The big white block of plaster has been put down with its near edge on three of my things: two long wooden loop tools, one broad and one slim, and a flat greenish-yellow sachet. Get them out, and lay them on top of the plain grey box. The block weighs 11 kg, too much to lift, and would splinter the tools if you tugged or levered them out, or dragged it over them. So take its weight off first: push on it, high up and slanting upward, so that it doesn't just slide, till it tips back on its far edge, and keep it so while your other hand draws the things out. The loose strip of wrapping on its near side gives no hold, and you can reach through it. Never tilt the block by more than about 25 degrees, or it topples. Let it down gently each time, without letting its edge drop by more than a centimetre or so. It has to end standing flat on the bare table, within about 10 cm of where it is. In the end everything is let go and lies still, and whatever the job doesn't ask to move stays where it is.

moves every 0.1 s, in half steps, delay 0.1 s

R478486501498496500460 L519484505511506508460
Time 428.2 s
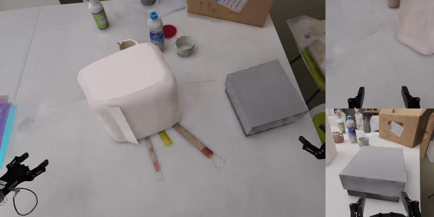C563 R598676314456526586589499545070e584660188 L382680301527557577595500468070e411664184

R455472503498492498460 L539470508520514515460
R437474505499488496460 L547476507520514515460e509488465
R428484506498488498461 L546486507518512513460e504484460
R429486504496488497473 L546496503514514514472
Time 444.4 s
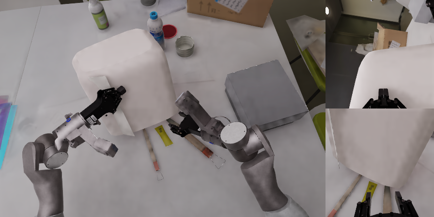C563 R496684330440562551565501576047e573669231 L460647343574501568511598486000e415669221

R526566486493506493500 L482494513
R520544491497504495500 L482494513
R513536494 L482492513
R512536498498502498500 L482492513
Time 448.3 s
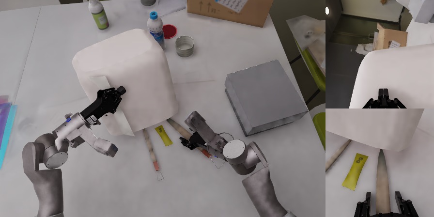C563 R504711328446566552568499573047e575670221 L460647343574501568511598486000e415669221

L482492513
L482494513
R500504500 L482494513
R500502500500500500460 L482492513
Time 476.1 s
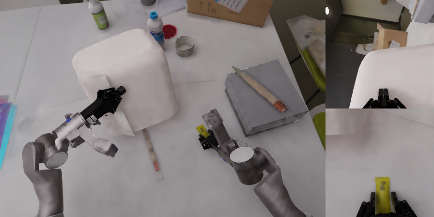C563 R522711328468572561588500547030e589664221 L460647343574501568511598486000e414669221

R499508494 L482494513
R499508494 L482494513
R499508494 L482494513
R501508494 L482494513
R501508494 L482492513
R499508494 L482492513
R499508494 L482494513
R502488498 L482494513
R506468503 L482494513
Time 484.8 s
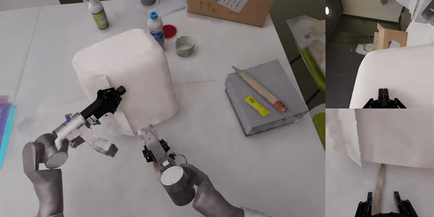C563 R473704317463567564587500550041e565670235 L460647343574501568511598486000e414669221

R484502500 L482494513
R484502498 L482494513
R490500501 L482494513
R494496501 L482494513
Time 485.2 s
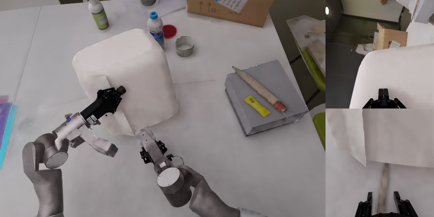C563 R470706317463567564587500550041e564670235 L460647343574501568511598486000e414669221

R496494501 L482494513
R496494501 L482494513
R498494502 L482494513
R498494502 L482494513
R498494502 L482494513
R498496502 L482494513
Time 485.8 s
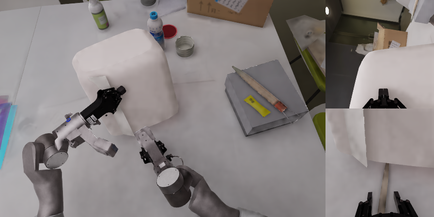C563 R470706317463567564587500550041e563670235 L460647343574501568511598486000e414669221

L482494513
L482492513
L482494513
R497510506 L482494513
R496518512 L482494513
R498522512 L482494513
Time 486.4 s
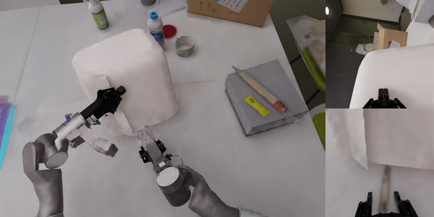C563 R469706318462567564587501550041e563670235 L460647343574501568511598486000e414669221

R499514506 L482494513
R499512504 L482494513
R497514504 L482494513
R500512502 L482494513
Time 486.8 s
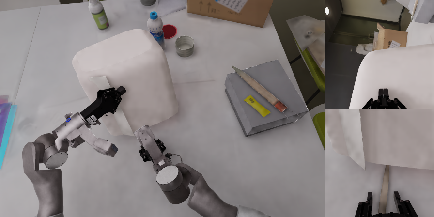C563 R469709319463567564587501550041e563670236 L460647343574501568511598486000e414669221

R500510500 L482494513
R500510500 L482494513
R502514500 L482494513
R502514500 L482494513
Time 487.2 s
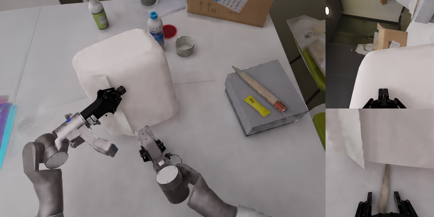C563 R469710319463567564587501550041e563670236 L460647343574501568511598486000e414669221

R502510500498498498494 L482494513
R502508498498498498494 L482494513
R504506499500500498487 L482494513
R504506499500500498487 L482494513
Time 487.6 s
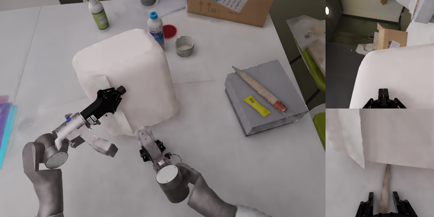C563 R468711320462567564586501550035e563670237 L460647343574501568511598486000e414669221

R503506496498500500487 L482494513
R502506498498500500487 L482494513
R502504498500500500487 L482494513
R502504498500500500489 L482494513
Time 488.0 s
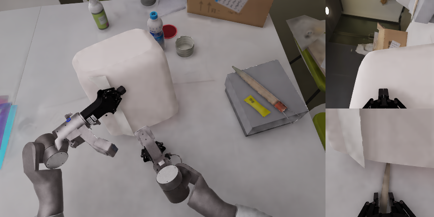C563 R468712319462567564586501550017e563670237 L460647343574501568511598486000e414669221

R500502498500500500491 L482494513
R500502498500500500492 L482494513
R500502498500500500495 L482494513
R500502498500500500495 L482494513
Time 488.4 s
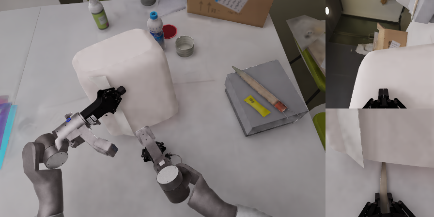C563 R469712320462567564586500550014e563670237 L460647343574501568511598486000e414669221

R500502498500500500504 L482494513
L482494513
L482494513
L482494513
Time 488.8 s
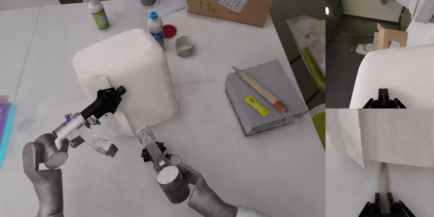C563 R469712319462566564587501550014e564670236 L460647343574501568511598486000e414669221

L482494513
L482494513
L482494513
L482494513
R516492488 L482494513
R531482478 L482494513
R552476479 L482494513
R563470485 L482494513
R554476492 L482494513
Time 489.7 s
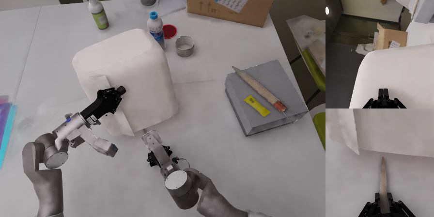C563 R476709315462567563586501551014e570669233 L460647343574501568511598486000e414669221

R553474496 L482494513
R563470499502498500500 L482494513
R571468500 L482494513
R546476505e533488483 L482494513
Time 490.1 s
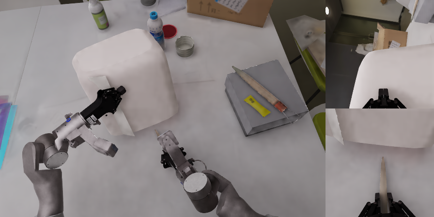C563 R488706312462568563586500552014e581667229 L460647343574501568511598486000e414669221

R544474506e531488482 L482494513
R555468508500498502500 L482494513
R571462514 L482494513
R546472515 L482494513
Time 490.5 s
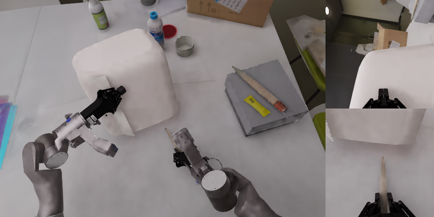C563 R499701312461568562585501553014e590663226 L460647343574501568511598486000e414669221

R542470516 L482494513
R552464518502498500500 L482494513
R569456526504498501500 L482494513
R544470519 L482494513
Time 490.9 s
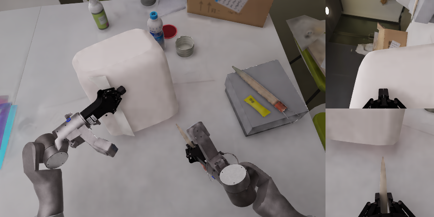C563 R509696314460568561584501554014e599657226 L460647343574501568511598486000e414669221

R543470523e525478494 L482494513
R549464525502498500500 L482494513
R563456536 L482494513
R541468526504500501500 L482494513
